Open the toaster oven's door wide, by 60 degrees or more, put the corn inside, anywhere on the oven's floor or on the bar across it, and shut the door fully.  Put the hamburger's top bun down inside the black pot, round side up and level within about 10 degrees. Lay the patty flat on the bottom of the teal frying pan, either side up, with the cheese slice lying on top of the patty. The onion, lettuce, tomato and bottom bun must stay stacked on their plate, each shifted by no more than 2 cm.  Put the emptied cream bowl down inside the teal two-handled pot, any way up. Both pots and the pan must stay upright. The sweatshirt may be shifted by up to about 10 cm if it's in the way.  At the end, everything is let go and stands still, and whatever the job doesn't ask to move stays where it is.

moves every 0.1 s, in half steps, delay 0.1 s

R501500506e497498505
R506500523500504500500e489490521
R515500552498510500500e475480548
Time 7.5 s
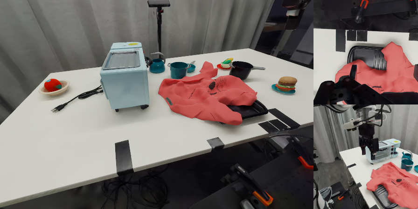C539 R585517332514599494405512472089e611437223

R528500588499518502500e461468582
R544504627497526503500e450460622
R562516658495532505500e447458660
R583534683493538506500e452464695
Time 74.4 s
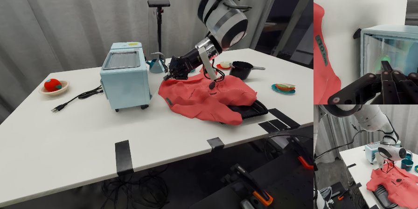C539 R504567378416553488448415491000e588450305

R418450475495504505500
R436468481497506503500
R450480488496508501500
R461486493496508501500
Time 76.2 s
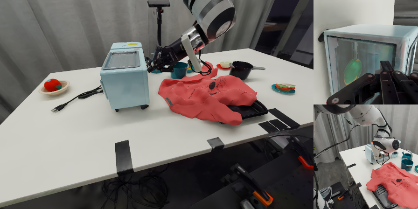C539 R489555377414550489450414493008e585447300

R594366487498498499527
R579406478497498497519
R559448471495498497510
R539486466495496497500
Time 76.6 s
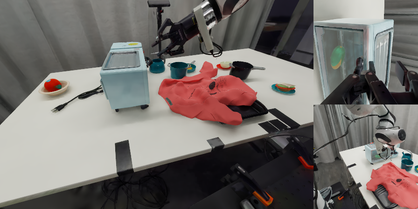C539 R497537380413549491451413492039e589441292

R529506468495496497500
R528510472495496497500
R527508477495496497500
R524502482
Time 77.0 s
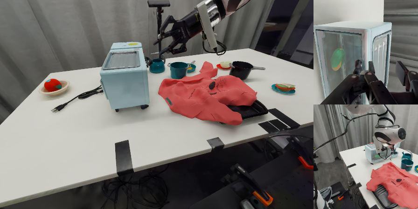C539 R499536378414550490451413493040e590440290

R520496489
R511492495
R503494497
hold
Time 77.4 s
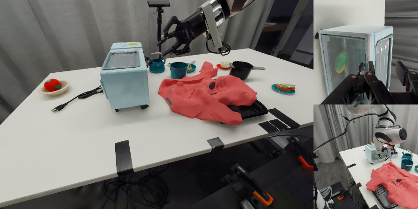C539 R502536376414550488450413494040e591439289

hold
R496504501
R496504501
R497502503
R497502503
R497502503
R497502503
R497502503
R497502503
R500506508e498504507
R512516524502500493500e498508517
R531532550507500486500e499516529
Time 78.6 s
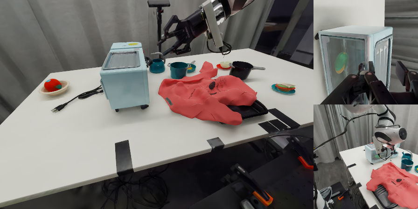C539 R502536375414550488450414494040e591439289

R556548585511502479500e499524548
R584566621515504469500e502536565
R610582652518506463500e502548582
R634596675520506456500e503560594
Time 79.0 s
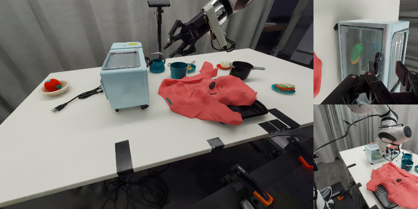C539 R511543384421561490440421489040e591441293

R655606694525506451500e505572602
R675612706528506446500e506582608
R623582655521506462500e504566581
R636580658523506459500e506572581
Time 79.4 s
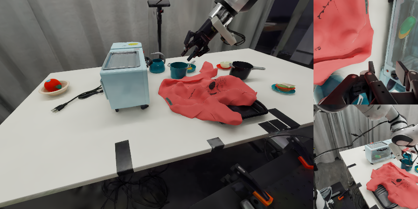C539 R536557408440580500421441483040e593448304

R659578667525504452500e508580581
R697580686531504441500e511594586
R647560645524502457500e509576568
R653558643524502457500e511584567
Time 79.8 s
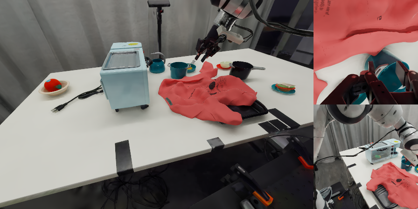C539 R561568429462592511409465478040e594458314

R659554644527498452500e512590565
R680550653532496445500e514598566
R679546649531496443500e518604564
R666540636530494447500e518604557
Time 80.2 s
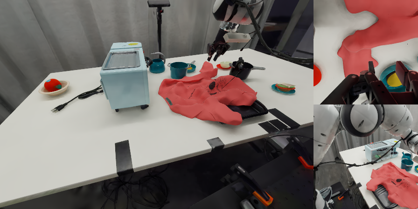C539 R586575447487597522404493475040e596468322

R639530620527492452500e516598549
R610522602525490461500e514588540
R580514583521492468500e510574533
R553508563516494480500e508556523
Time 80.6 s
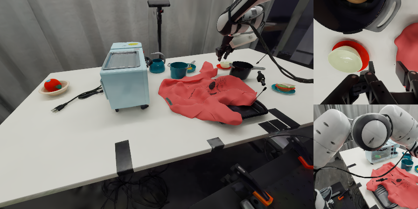C539 R608579461510594533406520472040e599479328

R528504545512496489500e504540516
R514502532507496494500
R508500523505498497500
R506500517
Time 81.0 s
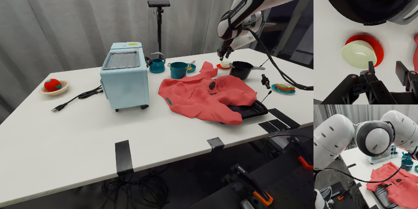C539 R612580466515592536408526471040e599483330

R506502515
R505502513
R505504511
R504504507
